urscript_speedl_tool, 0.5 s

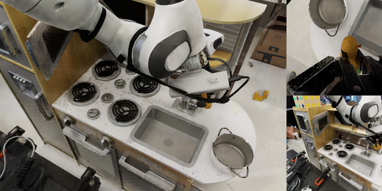R 184 546 455, 37 93 0, -92 37 10, 19. Camera 832, 0 76 65, 100 0 0

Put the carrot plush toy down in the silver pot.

speedl(in_tool([0.112, -0.094, 0.148, -0.18, -0.07, -0.26]), a=5)
rq_move(255)
